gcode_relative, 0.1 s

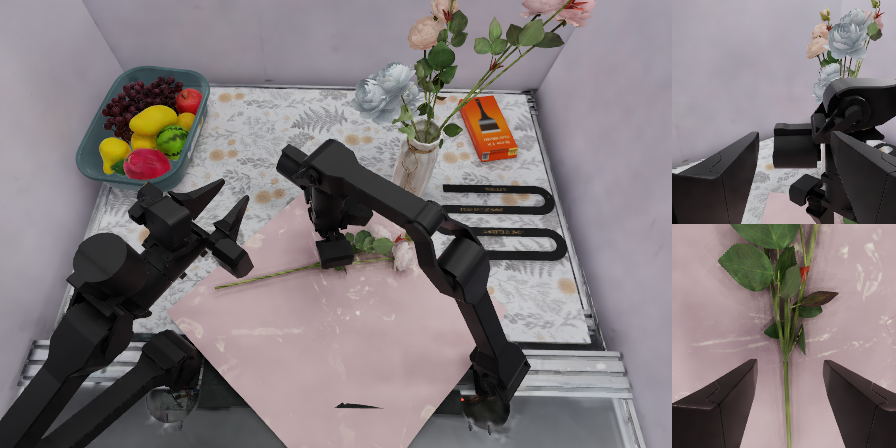R 247 30 91, -15 2 -99, -96 -25 14, 40. L 206 167 345, 83 -56 0, -56 -83 0, 44. Camera -94 11 845, 46 0 -89, 3 -100 1

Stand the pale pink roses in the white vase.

T1 G91 G1 X-2.2 Y-1.4 Z-12.6 A0.4 B-1.0 C0.3 S40.5
T2 G91 G1 X0.0 Y0.0 Z0.0 A0.0 B0.0 C0.0 S44.6
